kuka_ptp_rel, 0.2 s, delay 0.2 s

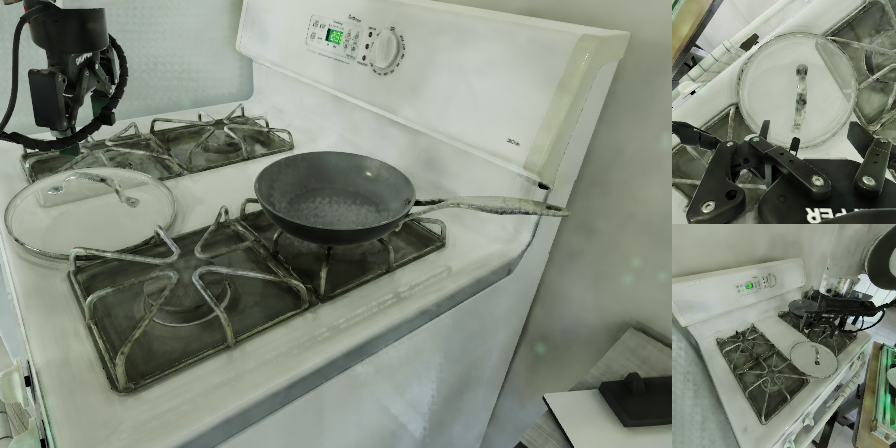R joints 19 -17 0 -151 11 136 62, 384 158 125, -3 13 -99, 78 62 5, 88. Camera 148 -410 351, 68 51 -53, 62 -78 5

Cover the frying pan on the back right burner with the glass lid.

; hold
